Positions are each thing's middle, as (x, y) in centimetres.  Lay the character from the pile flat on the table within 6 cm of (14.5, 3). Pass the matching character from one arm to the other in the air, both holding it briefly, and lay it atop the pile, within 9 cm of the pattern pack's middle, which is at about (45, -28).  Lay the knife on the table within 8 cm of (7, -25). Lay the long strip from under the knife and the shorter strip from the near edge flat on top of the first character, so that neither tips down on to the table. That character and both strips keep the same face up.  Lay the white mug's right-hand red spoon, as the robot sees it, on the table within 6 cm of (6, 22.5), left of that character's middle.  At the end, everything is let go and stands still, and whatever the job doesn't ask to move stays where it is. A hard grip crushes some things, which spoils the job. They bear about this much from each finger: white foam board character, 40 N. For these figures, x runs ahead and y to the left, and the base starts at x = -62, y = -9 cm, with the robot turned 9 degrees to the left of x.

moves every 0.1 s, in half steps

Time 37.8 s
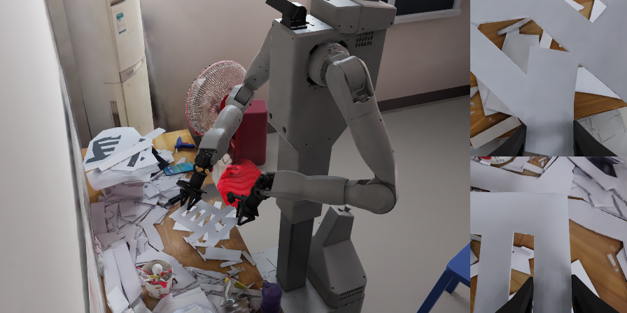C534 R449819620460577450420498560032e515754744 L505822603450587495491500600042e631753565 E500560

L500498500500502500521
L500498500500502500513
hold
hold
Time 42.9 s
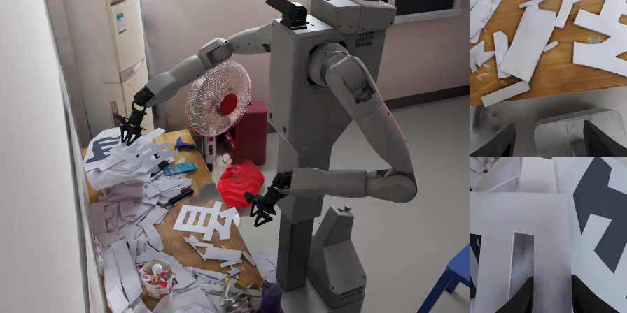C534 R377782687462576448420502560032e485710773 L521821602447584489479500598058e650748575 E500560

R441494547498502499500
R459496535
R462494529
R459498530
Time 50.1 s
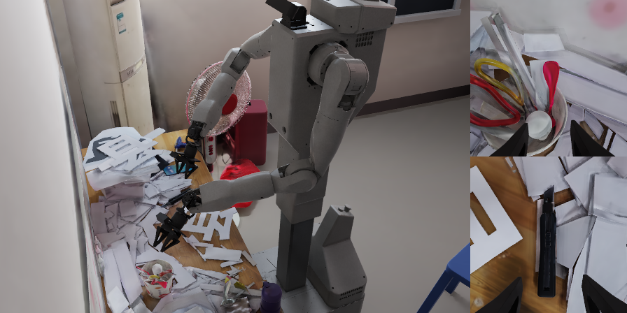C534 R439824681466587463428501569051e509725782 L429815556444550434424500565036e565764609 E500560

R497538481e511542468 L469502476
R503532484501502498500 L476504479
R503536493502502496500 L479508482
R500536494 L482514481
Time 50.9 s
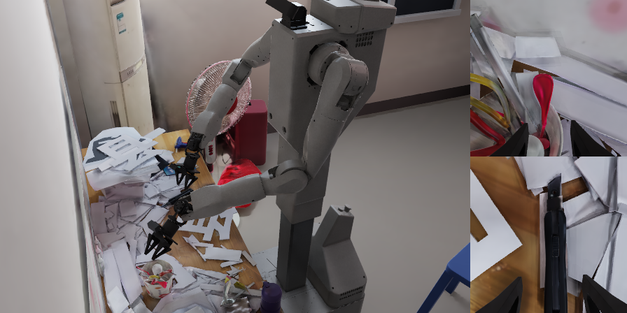C534 R439836677467588466430501571051e511735773 L422819550444550434424499565036e555760604 E500560

R497514497 L492502483
R499512491 L490500487
R501512492 L490498487
R500506496 L493496491
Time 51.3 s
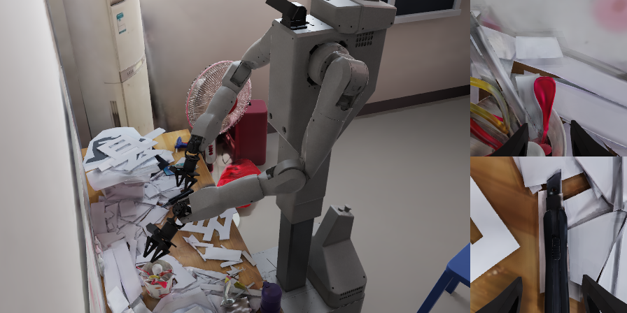C534 R439839677467588467430501572051e511736772 L421820549444550434424500565036e554760603 E500560

L496494494
R498496499 L497494497
R498496499 L497494497
L497494497
L497494497
L497494497
L499496497
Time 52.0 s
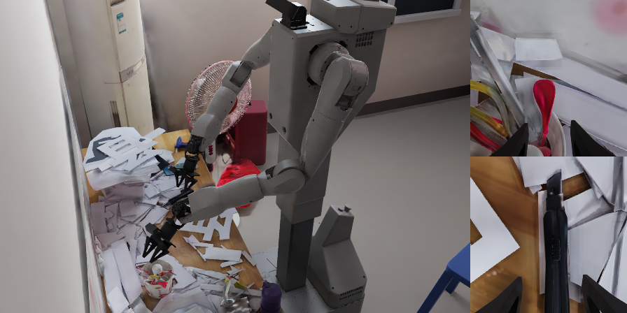C534 R439839676467588467430501572051e511737771 L420820548444550434424499565036e553759603 E500560

hold
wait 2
R488512493500498500500 L490500483
R477522488500496500500 L481504468
R474524485 L479500463
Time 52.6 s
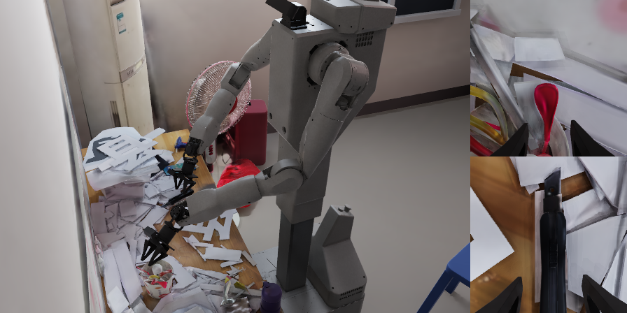C534 R436842676468589467429500570051e510738769 L419822545444550434424499565036e550758601 E500560

R482518486 L480494470
R492518492 L484500482
R501520498 L489506491
R502518501 L491506492e486488481
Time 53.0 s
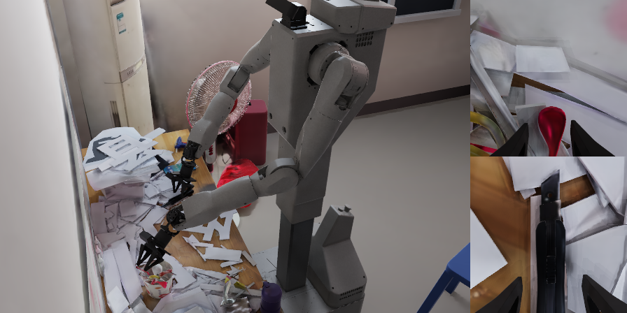C534 R435846675467589467429500570051e509740765 L416822541444550434423499564036e545755598 E500560

R501514498 L491504492e486488481
R499510497 L489498485
R499512497 L492498483
R499510497 L493498491
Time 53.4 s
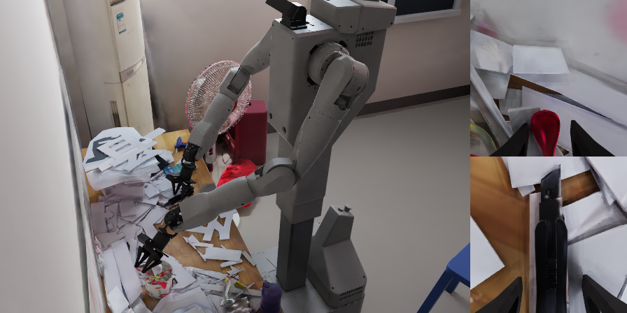C534 R434848674467588466429500570051e509741764 L414823539444550434423499564036e543753596 E500560

R501506498 L495498496
R504506502
R503504503 L499496502
R503504503 L499496502
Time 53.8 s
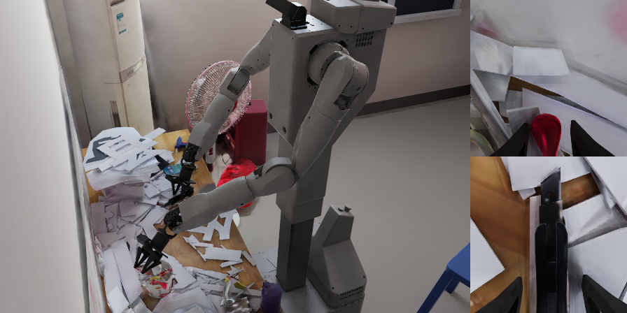C534 R434848674467588466429500570051e509741763 L414823538444550434423499564036e542753596 E500560

R504506502
R503506503
R503504503
R505504504
R505506504
R503504503
R503504503
R505506504
R505504504
R505502504501498498495 L499498502500500500495
R503500503501498498495 L499498502500500500495
R505500504501500498491 L500498500500500500491
R504500502500500500491 L500498500500500500491
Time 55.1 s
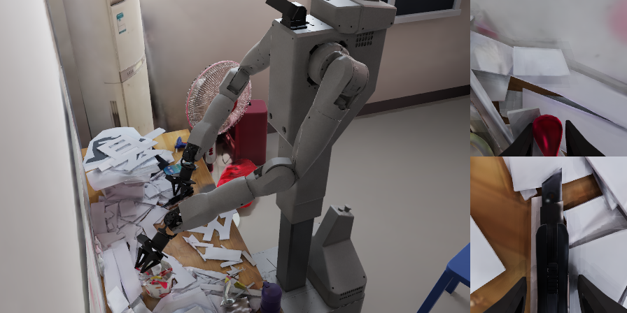C534 R434848673468588466428501570041e509741763 L414823538444550434423499564026e542753596 E500560

R504500502500500500491 L500498500500500500491
R504500502501500498491 L500498500500500500491
R504500502501500498491 L500498500500500500495
R504500502500500500491 L500498500500500500495
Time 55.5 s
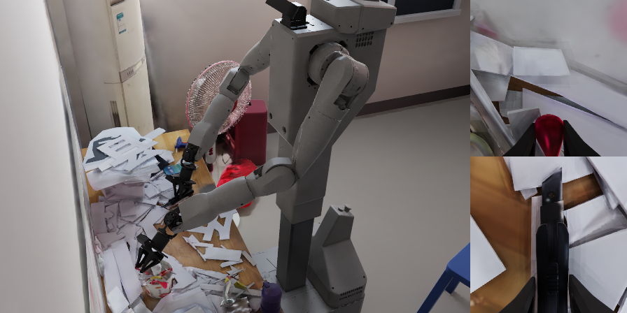C534 R434848673468588466428501570028e509741763 L414823538444550434423499564023e542753596 E500560

R501488503500500500491 L496470494500500500495
R502478501500500500495 L492440488500500500505
R498472504500500500495 L488426482
R499470502500500500495 L495426485
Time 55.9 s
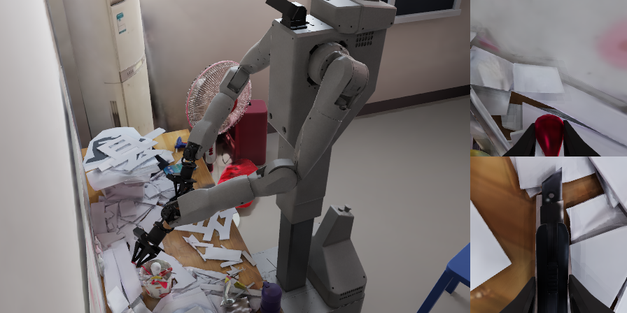C534 R435846674468589466428500569028e509740765 L412812537443549434424499565023e545754595 E500560

R497468503500502500505 L504428495
R495470502 L507438503
R497480501 L507468505
R499484502 L507474505
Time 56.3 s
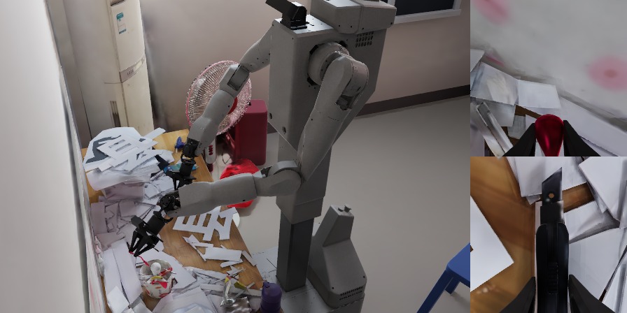C534 R435842674468589466428500570028e508738767 L412801537443549434424499565023e548756594 E500560

R500484500 L509472504
R497484501 L509470504
R496484500 L506474502
R497486503 L506480500
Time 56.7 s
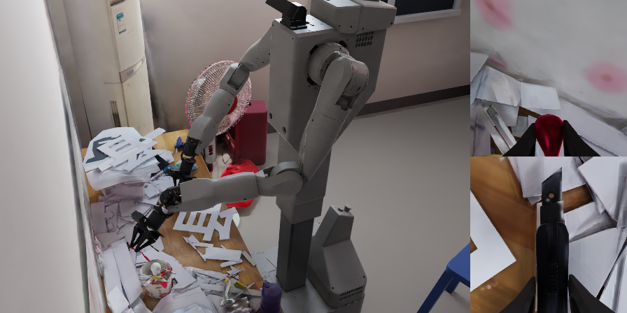C534 R435840674468589466428501569028e508738768 L413796538443549434424499565023e550757594 E500560

R497488501 L506484500
R497490501 L506486500
R497488501 L506486502
R497488501 L506486502
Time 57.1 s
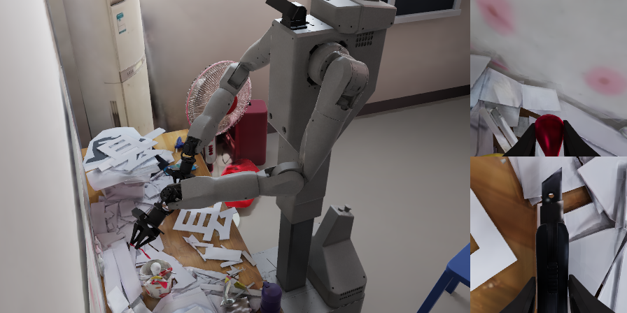C534 R435839674468589466428501569028e508737768 L413793539443549434424499565023e551757594 E500560

R497488501 L504488500
R497492501 L504494500
R497492501 L504500500e500500511
R497494501 L505502498e500500511
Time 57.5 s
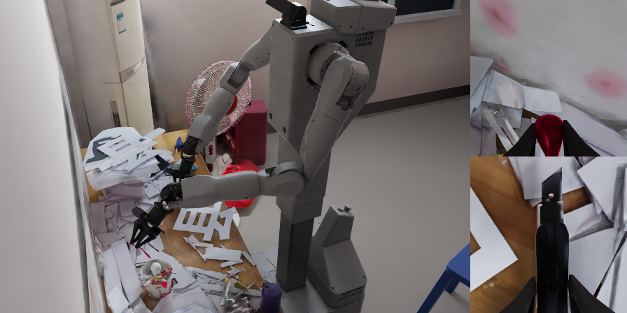C534 R435838674468589466428501570028e508737768 L414791537444549433423499564023e551757595 E500560

R497494501 L503502503
R497494501 L500502506
R498496499 L497500507
hold
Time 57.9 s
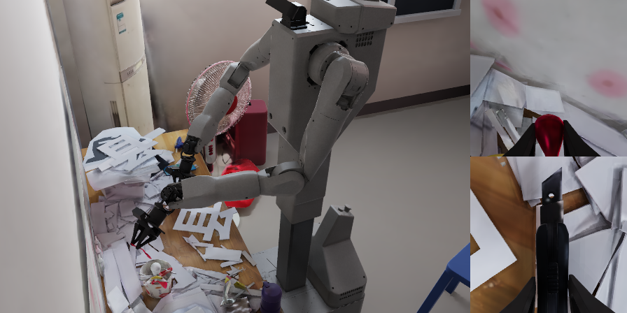C534 R435838674468589467428500570028e508737769 L414792537444549433423499564023e551758595 E500560

hold
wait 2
R508498508500494500500 L525504517505510493500
R517498516500488500500 L549510534507518488500
R518498523500486500500 L565518536508518486500
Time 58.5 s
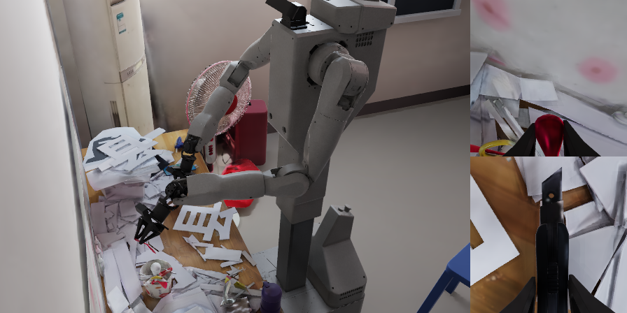C534 R437838675470589465425501567028e508735770 L418791543441554440429500570023e557760596 E500560

R515498526501488503500 L571526532509518484500
R518498525501488503500 L568522535511520485500
R522498520500488500500 L561512535510520487500e564516503
R519498521500488500500 L559514536508518486500e560514502
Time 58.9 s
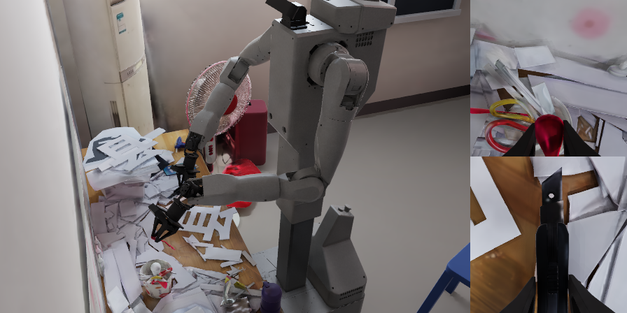C534 R440838680473589463420501560028e508731775 L431796551440565454440501580023e571765595 E500560

R519498521500486500500 L562518539508518486500
R519498521500486500500 L562518539510520487500
R517498522499488502500 L562522533508518486500
R517498520499488502500 L561524537508518486500
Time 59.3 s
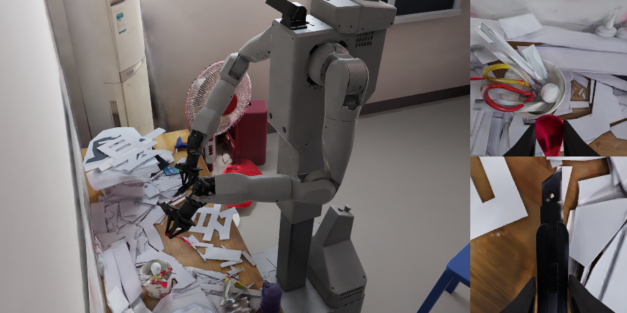C534 R444838683476589460415501553028e508728778 L442800559441573467452501587023e581766593 E500560

R521500522500488500500 L560524538507520488500e558498460
R513498514500492500500 L539516525505512493500e540494456
R515498515502490501500 L541518515501514487500
R521498518500486500500 L546522519500518480500
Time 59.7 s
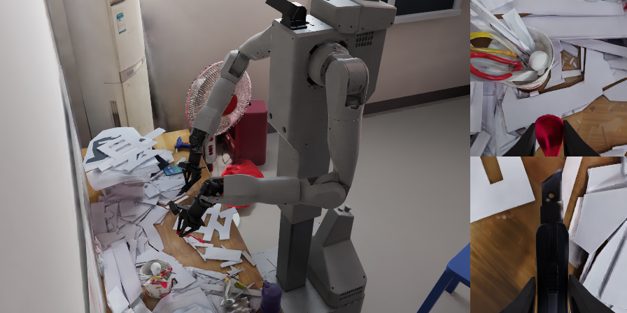C534 R448838686479589459412501547028e508725781 L451805566444580477463501593023e590766586 E500560

R516496518499488502500 L538518527500516485500
R518500525502488501500 L540526534501518483500e522482433
R524498525500484500500 L547536542502522479500e516466390
R520498519498488499500 L540526523499520482500e509464391
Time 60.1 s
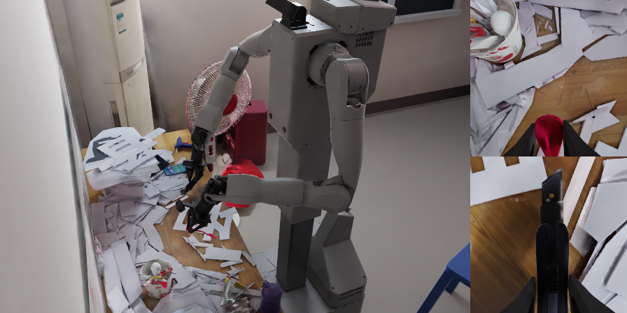C534 R451838690483589457408501539028e508722784 L459812580452587488477500597023e593764577 E500560

R517498522500488500500 L539522501494520482500e498458391
R523500523500486500500 L535522504494520482500
R517498520499488502500 L524518506495516485500
R518498523502488501500 L525524524498518484500e472460432
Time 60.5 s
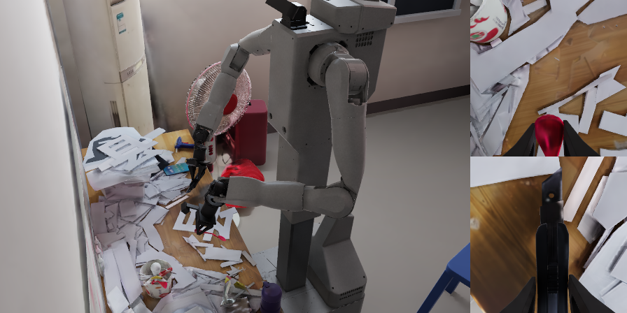C534 R455838694486588456405500531028e509719786 L467818585462592493491503600023e592757560 E500560

R524500521500486500500 L532530531499520482500e466456427
R519498517500486500500e509490510 L524520510495516485500
R516500518500488500500 L518518499493514486500
R521504518500488500500 L525526519496518483500e451456447
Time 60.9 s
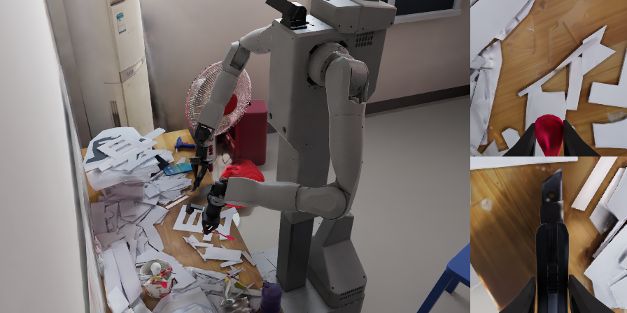C534 R458839697490588454403501522028e510717788 L474825592473596497505504600023e586751551 E500560

R518502514500488500500 L525524528500520485500e450458453
R512502514500486500500 L520524519500520485500
R512504514500484500500 L520526519498520484500
R504502510500488500500 L511516511497514488500
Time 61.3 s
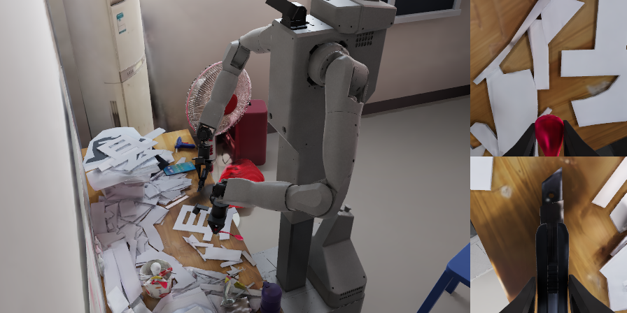C534 R463840699495588453401502512028e510716788 L483834601486599501520501598023e576745544 E500560

R507516518 L505520513498516488500e433460478
R514526523 L510532517499518487500e427462487
R515524517 L501522509498514490500e436464488
R513520510 L484516502
